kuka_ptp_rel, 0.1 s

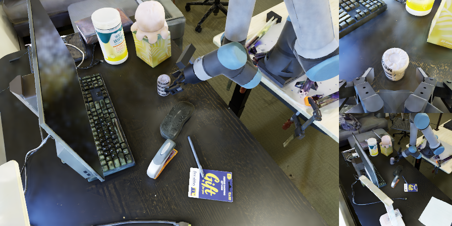R joints -207 -54 147 -224 -111 22, 425 -165 71, 38 -59 -71, -84 -54 0, 75. Camera 737 329 718, -29 -48 -82, -84 54 -2

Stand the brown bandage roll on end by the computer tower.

PTP_REL {A1 0.26, A2 -1.37, A3 0.39, A4 1.06, A5 -0.17, A6 0.22}
GRIP(74.9)
